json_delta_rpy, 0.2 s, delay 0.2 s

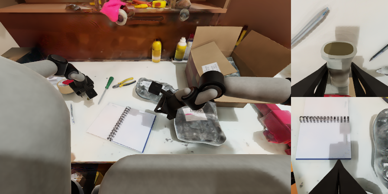R 378 14 109, 21 58 -79, 94 -35 0, 0. L 551 408 45, 16 19 -97, -74 67 1, 46. Base. Camera 63 60 517, 70 0 -72, 0 -100 0

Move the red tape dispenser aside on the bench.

{"left": {"position": {"x": 0.5, "y": 2.9, "z": -5.1}, "grip": 0.22}}
